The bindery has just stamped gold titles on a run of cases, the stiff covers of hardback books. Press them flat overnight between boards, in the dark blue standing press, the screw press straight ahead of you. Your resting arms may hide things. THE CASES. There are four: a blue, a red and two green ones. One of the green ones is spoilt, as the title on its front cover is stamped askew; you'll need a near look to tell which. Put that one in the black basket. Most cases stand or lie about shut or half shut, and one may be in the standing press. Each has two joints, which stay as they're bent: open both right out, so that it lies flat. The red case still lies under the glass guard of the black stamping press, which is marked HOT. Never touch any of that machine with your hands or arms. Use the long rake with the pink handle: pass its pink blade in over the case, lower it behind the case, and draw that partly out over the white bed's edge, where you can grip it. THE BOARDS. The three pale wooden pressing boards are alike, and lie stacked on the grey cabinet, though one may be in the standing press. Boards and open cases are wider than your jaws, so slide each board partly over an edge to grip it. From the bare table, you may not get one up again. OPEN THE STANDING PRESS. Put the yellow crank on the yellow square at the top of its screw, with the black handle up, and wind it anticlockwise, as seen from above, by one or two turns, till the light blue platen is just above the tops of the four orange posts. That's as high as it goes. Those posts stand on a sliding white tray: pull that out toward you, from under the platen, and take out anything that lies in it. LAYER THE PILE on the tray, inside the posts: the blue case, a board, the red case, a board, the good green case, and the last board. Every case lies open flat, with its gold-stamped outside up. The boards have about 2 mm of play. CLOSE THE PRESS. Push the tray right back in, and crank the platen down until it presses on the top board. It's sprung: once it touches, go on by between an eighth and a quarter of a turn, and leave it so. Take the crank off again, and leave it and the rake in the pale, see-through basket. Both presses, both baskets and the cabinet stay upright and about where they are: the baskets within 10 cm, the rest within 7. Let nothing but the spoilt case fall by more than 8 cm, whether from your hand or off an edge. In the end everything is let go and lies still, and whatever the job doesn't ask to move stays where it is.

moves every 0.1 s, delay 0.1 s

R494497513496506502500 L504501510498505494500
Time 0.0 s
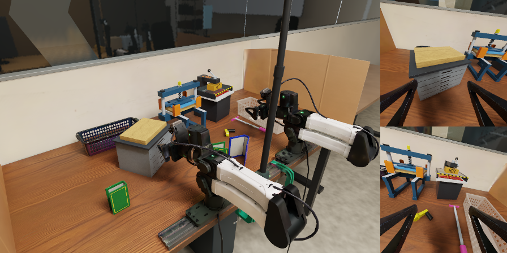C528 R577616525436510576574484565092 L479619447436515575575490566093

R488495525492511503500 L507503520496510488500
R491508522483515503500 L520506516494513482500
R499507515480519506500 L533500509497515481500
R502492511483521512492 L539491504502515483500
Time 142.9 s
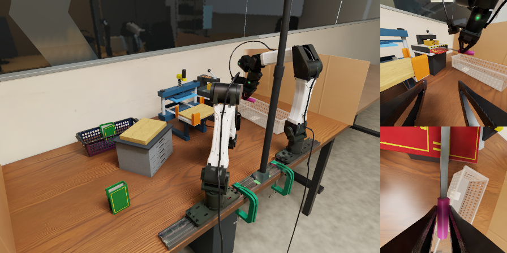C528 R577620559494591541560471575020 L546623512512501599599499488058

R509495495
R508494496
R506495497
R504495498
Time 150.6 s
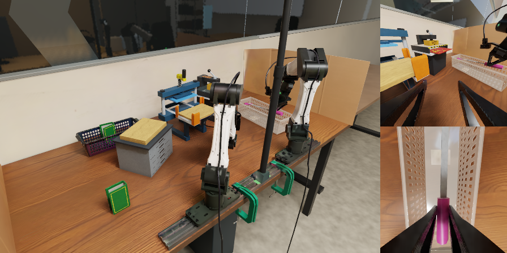C528 R617640553485595526585499553020 L546623512512501599599499488058

R500528499
R500524499
R499519499
R499515498499500499490
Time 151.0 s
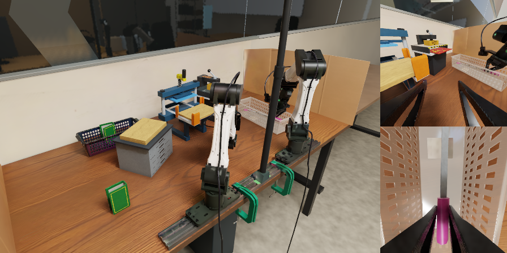C528 R617649553485595526585499553020 L546623512512501599599499488058

R499512498
R500512497498501499490
R500513495497501499490
R500514493496501499490
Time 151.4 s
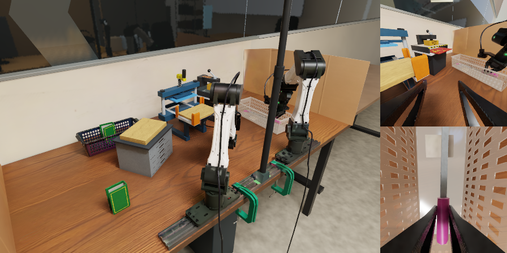C528 R617652554484595527585499553021 L546623512512501599599499488058

R500515491495501499490
R500515491495501499490
R500513491496500499490
R499510491496500499490
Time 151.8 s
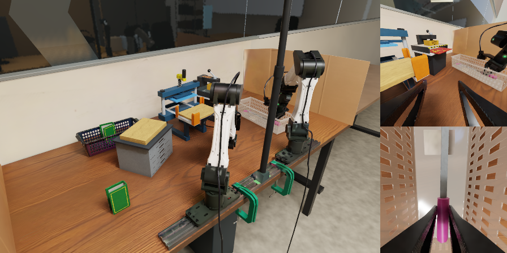C528 R617654554484595526585500553021 L546623512512501599599499488058

R499508492496500499490
R499508492496500499490
R500507492496500499490
R500507492496500499490
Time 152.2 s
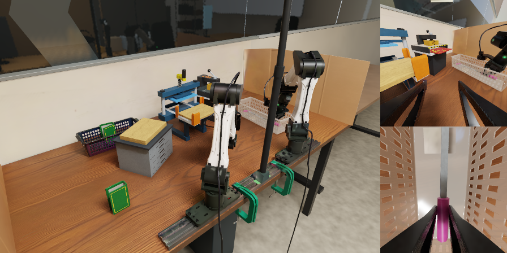C528 R617655553484595526585500553020 L546623512512501599599499488058

R500506494497500499490
R501505495
R501503497
hold
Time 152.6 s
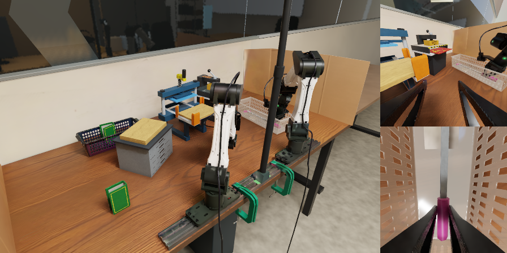C528 R616656552484596524585501553020 L546623512512501599599499488058

hold
hold
R500501495498500499514 L498504501499499501500
R499502492496500499514 L497509501497498502500
R500484492496500500512 L499493487495501502500
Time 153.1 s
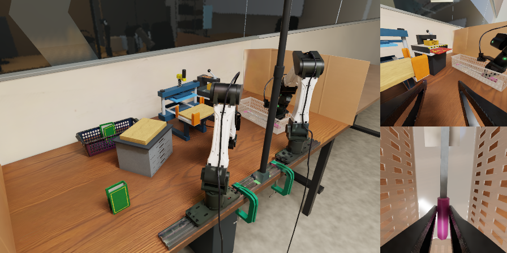C528 R617658550485597521585502553027 L546623512512501599599499488058

R499461502 L501477474494503502500
R499441515507500501500 L493450467495504499500
R500429528513500500500 L485435470495504497500
R501426531515501500500 L471438477490505493500
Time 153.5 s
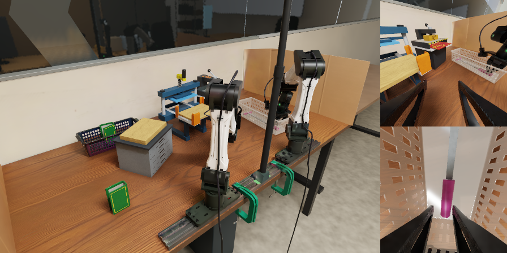C528 R617652542485599507585509552033 L545619505514516598599501486058

R501428527514501500500 L460440486487505489500
R501427529516500499500 L459435495488506486500
R501425533519499498500 L463434496490508485500
R496436533523496497500 L469443496491509487500
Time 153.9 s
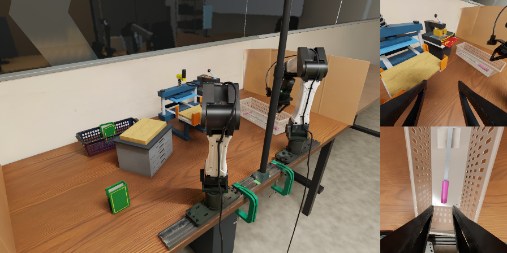C528 R617635545486598511585506552033 L528606500514539591599491489058

R491449530525493497500 L474452496491509489500
R488461524524492497500 L480460497493509491500
R487468522524490498500 L477468500492509493494
R486475515523489497500 L473473499490508493495
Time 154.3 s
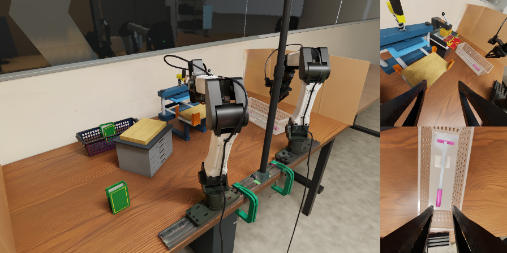C528 R615624552488595528582494557033 L516593498522551583597476489057

R486482508520489497500 L474474501493507495500
R485483507520488497500 L472474502494507496500
R483482508521487498500 L469476501492508497500
R484482507519488498500 L470479503494507498500
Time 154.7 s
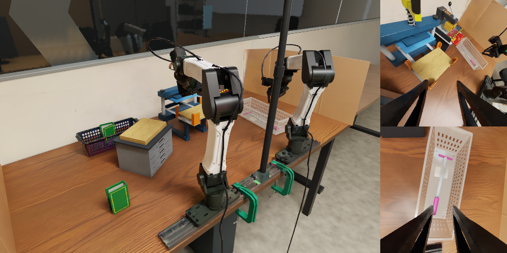C528 R611623554487589543575480563033 L506588497528563572594467492053

R484481506518488498500 L467482506496507500500
R484481507519488498500 L465485506495506501500
R484481507519488498500 L461487507496505502500
R482481506521486498500 L474491506499505503500
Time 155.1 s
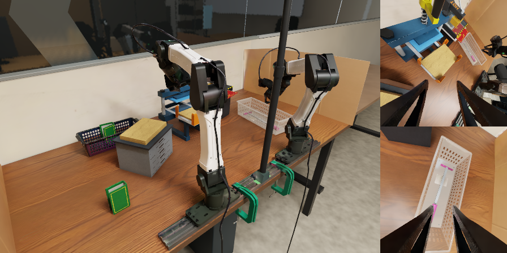C528 R606623555484583554567469568033 L494584498532571562593463495053

R479481506523485497500 L488493504503504503500
R476481505524483497500 L498493502504504502500
R474481504525482498500 L499494500503502500500
R475481503525482497500 L499493500503502500500
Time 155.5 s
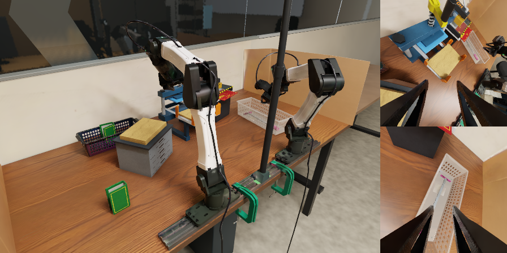C528 R600623557478571567555453569033 L489584499532573560593465493053

R475481502524482497500 L500494500
R475481502524482497500 L500496500
R475481502524482496500
R474481501524481496500
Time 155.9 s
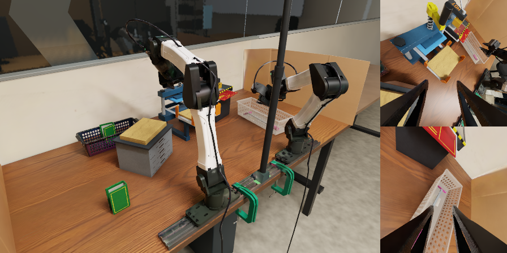C528 R594623558470556577542435564033 L489582499533572562593465491053

R474481501525481496500
R474482500524481496500
R474487499523481495500
R474488499523481494500
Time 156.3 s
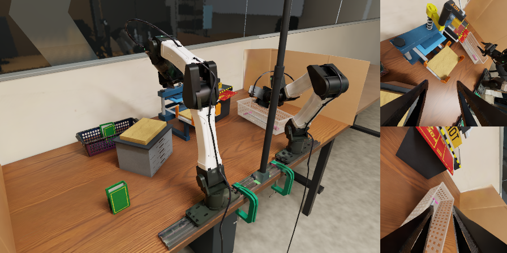C528 R588620560459538583529419551033 L489582499533571562593465490053

R474489498522481494500
R474490497522481494500
R474490497523481494500
R473491497522481494500
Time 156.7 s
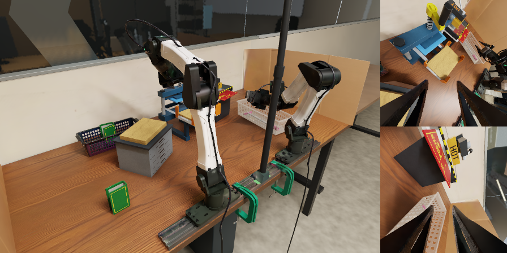C528 R581620561447522582517408535033 L489582499534571562593465490053

R473493496522481493500
R475493497522482493500
R476495497522482493500
R475497502517485494500
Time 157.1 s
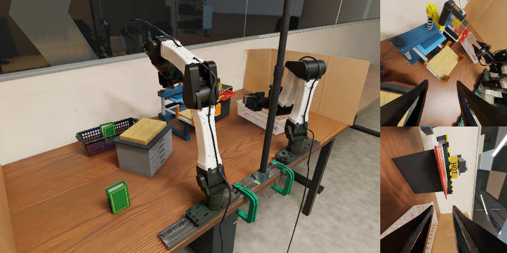C528 R575621561436509576507402517033 L489582499534571562593465490053

R475497506513488495500
R476489511513490497500
R480481512514493499500
R483480512512495500500
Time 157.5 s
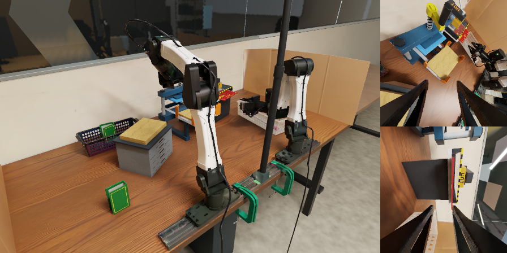C528 R570627562429509570498401512033 L489582499534571562593465490053

R484478512510496501500
R486477513510497502500
R487477514509497502500
R487480513508498502500
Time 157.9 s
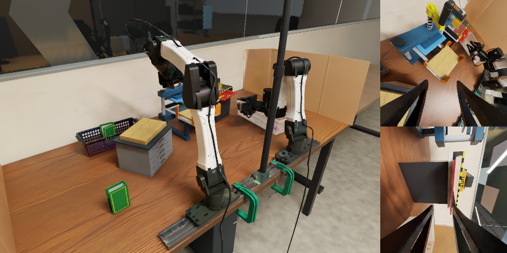C528 R567627563427508568497400509033 L489582499534571562593465490053

R487478513508498502500
R488480512507498502500
R492479511507499503500
R493480509507499503500
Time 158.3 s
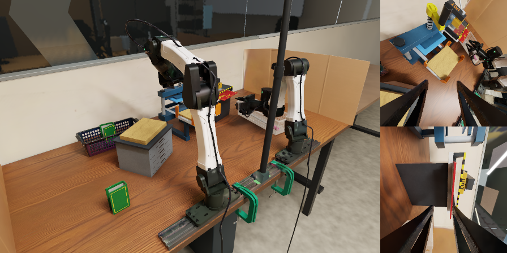C528 R564626565426508567496400508033 L489582499534571562593465490053

R494480508507499503500
R494479508507499503500
R495478509507499503500
R495477509508499503500
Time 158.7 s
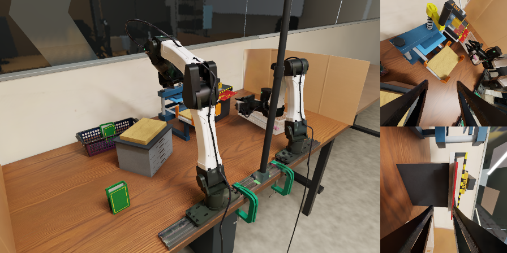C528 R564627565426508567496400508033 L489582499534571562593465490053

R496481506506499502500
R497487503504499502500
R498491501503499501500
R498492500
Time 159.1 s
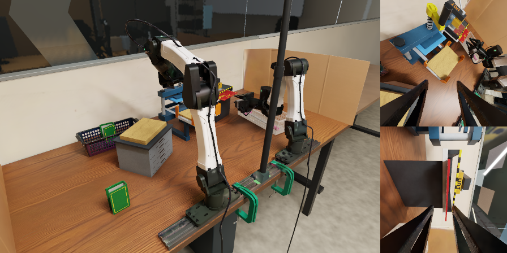C528 R563623567426504567498400504033 L489582499534571562593465490053

R499494499
R499495499
R500496500
R500497500
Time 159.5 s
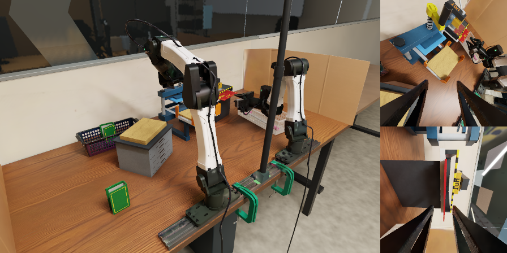C528 R563622567426503567498400503033 L489582499533571562593465490053

R500498500
hold
hold
hold
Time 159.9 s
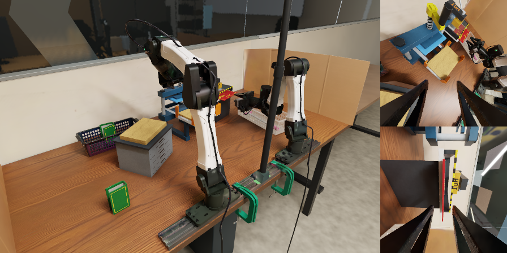C528 R563621567426502567498400502033 L489582499533571562593465490053

R499502504499502500500
R498504508497503499500
R495504510497503499500
R494504511498503499500
R493503511
R493507511498502499500
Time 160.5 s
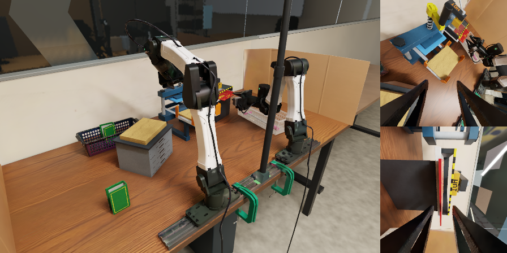C528 R560620570426502567499400501033 L489582499533571562593465490053

R493511510497502499500
R493514509496501498500
R494516508496501498500
R494513507497501499500
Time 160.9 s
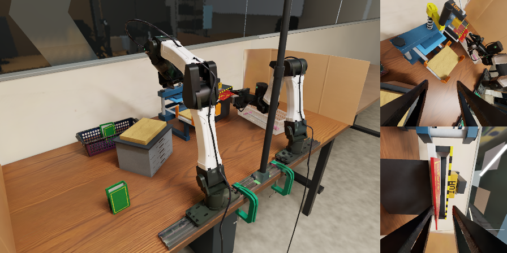C528 R557618572426500567499400500033 L489582499533571562593465490053

R494514507497501499500
R494512507
R496512506497501499500
R498512505497501499500
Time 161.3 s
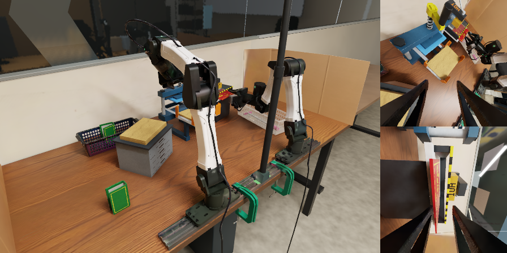C528 R555618573425499566500400499033 L489582499533571562593465490053

R500514503496501498500
R501515503496501498500
R501514503496501498500
R501514503497501499500
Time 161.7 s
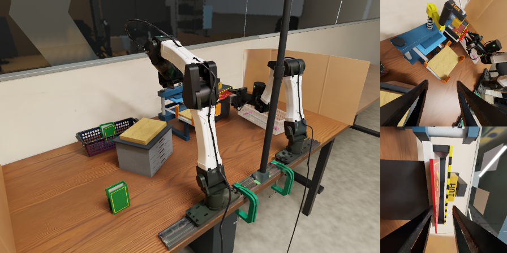C528 R554618574425500566500400499033 L489582499533571562593465490053

R501512502497501499500
R501508501
R501502501
hold
